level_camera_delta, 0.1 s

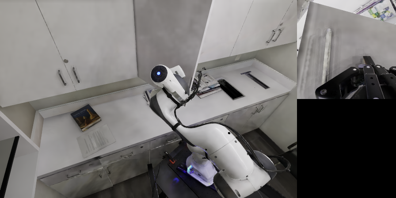R 143 581 703, 30 70 65, -91 0 42, 0. Camera 1185, 0 71 71, 100 0 0

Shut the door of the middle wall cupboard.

R535502527505492497499
